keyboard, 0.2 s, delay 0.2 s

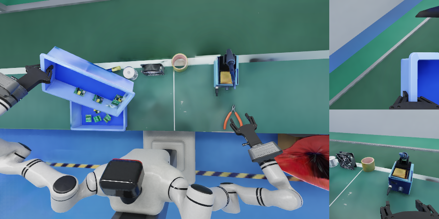R 225 753 -62, -30 60 74, 93 0 37, 62. L -559 553 157, 17 69 70, 75 37 -55, 6. Camera 933, -16 99 -3, 99 16 0

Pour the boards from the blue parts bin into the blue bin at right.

L> a21 r17 s11 i8 e3 j1 x6
